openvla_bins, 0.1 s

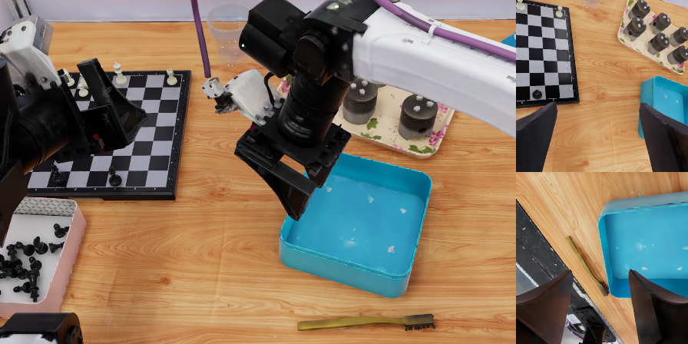R 56 25 750, -25 61 75, 49 -59 64, 59. L -185 -66 745, 34 -48 81, 89 -13 -44, 86. Camera 765, -5 -62 -78

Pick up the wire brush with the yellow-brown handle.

127 142 124 127 128 107 150 128 128 128 128 128 128 253
